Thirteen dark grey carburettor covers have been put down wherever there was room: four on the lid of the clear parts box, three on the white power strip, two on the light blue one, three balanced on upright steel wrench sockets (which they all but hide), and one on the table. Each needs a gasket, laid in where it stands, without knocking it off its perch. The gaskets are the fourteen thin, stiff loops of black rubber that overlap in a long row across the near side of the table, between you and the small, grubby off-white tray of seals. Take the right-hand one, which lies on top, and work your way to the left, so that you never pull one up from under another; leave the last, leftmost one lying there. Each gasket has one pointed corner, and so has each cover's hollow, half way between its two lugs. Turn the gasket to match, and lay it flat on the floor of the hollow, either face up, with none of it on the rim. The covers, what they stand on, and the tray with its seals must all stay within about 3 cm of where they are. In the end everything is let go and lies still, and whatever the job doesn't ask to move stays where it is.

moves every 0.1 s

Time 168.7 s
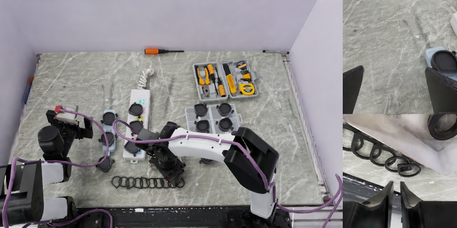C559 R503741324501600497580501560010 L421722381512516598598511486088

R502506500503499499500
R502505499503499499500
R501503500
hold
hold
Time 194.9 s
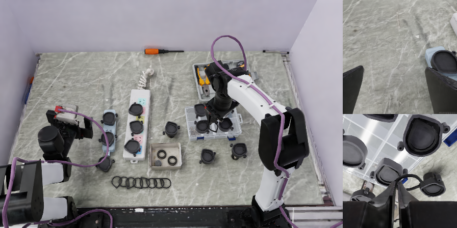C559 R540726377507599510561504421004 L421722381512516598598511486088

R522492528500523503497
R522491531500526503497
R523492532500528503497
R523492528500530503497
R521492524500530503497
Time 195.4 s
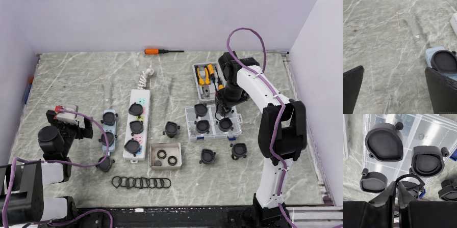C559 R548726388508599508537505407004 L421722381512516598598511486088

R519492521500530503497
R518492520500530503497
R517492519500531503497
R516493517499531503497
R511493511499523503497
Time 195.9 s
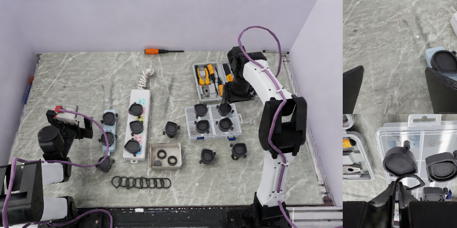C559 R555726396508599506499506400004 L421722381512516598598511486088

R510492510499520502497
R509492509500516502497
R509492509500514502497
R508496505500510502497
R506499503499507502497
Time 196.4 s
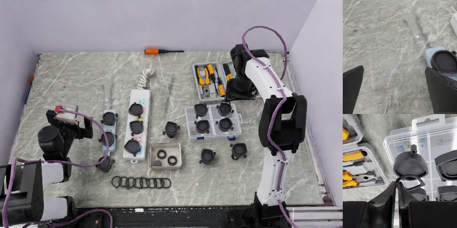C559 R558726399508600505484507402004 L421722381512516598598511486088

R503502501499504501497
R502504500
R502505499
R503503499
R503502499
